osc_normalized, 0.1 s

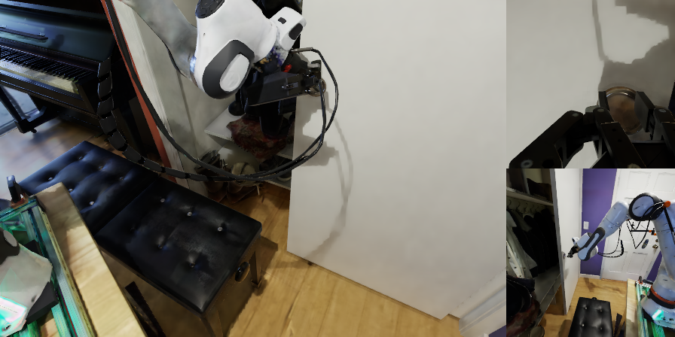R 742 -76 191, 71 -8 -70, -32 85 -42, 33. Camera 219 -487 548, 44 57 -70, 76 -65 -5

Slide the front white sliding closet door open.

[0.013, 0.006, -0.010, 0.000, 0.000, 0.000, 0.68]
